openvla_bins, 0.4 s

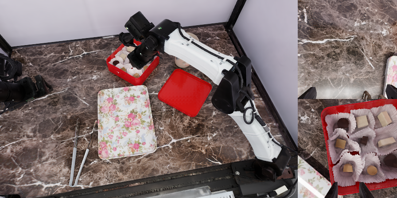R -51 -148 765, -35 14 92, 68 -64 36, 30. L -388 -17 665, 13 2 99, 91 -40 -11, 95. Camera 716, 0 -48 -88

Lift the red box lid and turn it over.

194 147 90 99 164 189 80 128 128 128 128 128 128 255
